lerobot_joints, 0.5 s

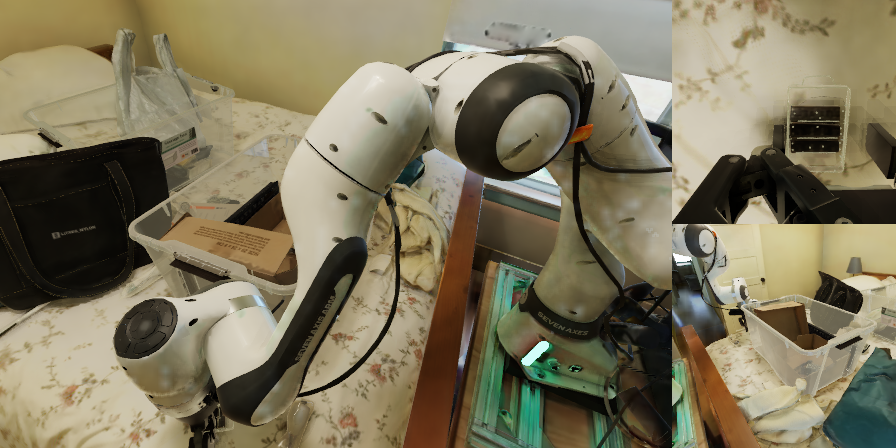R joints 29 50 13 -98 -26 141 20, 502 405 42, 5 -13 -99, -64 76 -13, 61. Camera 211 571 716, 32 -72 -62, -89 -45 5
{"j1.pos": 29.3, "j2.pos": 49.8, "j3.pos": 12.5, "j4.pos": -98.2, "j5.pos": -26.1, "j6.pos": 141.0, "j7.pos": 19.5, "grip.pos": 70}

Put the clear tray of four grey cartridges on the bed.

{"j1.pos": 28.3, "j2.pos": 45.6, "j3.pos": 13.7, "j4.pos": -100.0, "j5.pos": -24.9, "j6.pos": 138.7, "j7.pos": 18.2, "grip.pos": 70}
